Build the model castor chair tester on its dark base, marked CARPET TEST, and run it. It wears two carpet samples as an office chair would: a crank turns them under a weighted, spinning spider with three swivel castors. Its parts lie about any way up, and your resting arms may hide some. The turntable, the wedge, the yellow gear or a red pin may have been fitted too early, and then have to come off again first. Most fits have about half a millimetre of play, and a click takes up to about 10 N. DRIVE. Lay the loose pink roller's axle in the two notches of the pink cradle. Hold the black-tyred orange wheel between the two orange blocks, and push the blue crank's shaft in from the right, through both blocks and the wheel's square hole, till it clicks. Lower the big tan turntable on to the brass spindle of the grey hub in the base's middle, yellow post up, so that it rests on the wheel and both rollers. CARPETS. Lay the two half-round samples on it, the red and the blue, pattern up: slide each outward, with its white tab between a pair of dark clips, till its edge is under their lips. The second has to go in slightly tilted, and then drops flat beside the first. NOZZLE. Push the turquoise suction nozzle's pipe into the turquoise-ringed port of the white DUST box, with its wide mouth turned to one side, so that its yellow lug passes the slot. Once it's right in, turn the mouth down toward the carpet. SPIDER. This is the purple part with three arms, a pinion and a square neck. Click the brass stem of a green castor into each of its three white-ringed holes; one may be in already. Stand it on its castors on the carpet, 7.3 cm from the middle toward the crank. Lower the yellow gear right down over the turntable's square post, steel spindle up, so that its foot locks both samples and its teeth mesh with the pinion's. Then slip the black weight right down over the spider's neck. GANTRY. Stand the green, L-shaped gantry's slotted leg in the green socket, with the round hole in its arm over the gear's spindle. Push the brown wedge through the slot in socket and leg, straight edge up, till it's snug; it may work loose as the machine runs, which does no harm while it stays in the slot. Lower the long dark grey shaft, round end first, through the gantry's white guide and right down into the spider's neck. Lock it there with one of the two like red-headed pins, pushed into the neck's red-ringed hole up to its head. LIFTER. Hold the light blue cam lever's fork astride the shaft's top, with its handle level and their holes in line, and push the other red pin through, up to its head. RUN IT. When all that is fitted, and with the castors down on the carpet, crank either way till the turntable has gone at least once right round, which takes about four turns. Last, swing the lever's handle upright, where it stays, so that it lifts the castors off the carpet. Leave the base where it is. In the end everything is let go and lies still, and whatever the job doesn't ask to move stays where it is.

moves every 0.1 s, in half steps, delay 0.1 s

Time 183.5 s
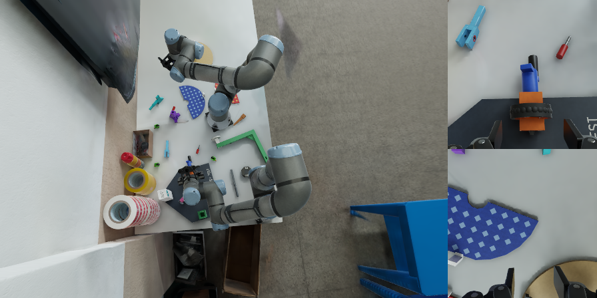C574 R440820457498600502427498569045 L459836306486587547596500529066

R497498549506506495500
R497498549506506495500
R497498549506508495500
R498498552506508495500
R498496552506508495500
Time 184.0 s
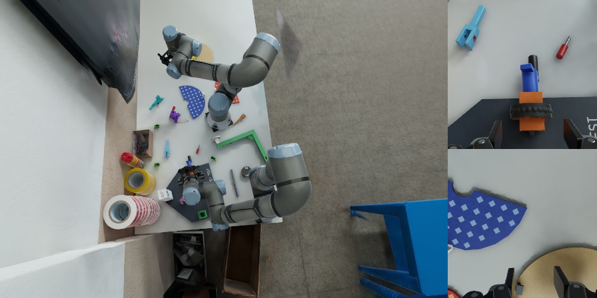C574 R440821465501600505430498571045 L459836306486587547596500529066

R498496552506508495500
R498496547506506495500
R500496548506508495500
R500496548506508495500
R501496551506508495500
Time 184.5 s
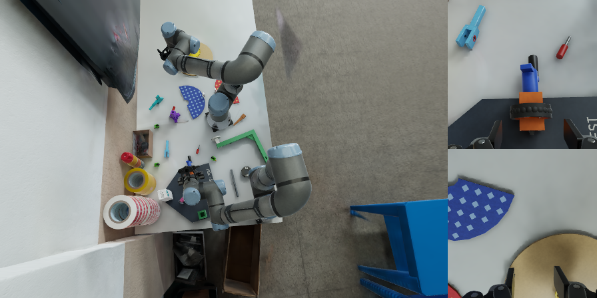C574 R440820472504600507433498574045 L459836306486587547596500529066

R503496551506508494500
R503496551506508494500
R503496551506508494500
R503496551506508494500
R504496547506508495500
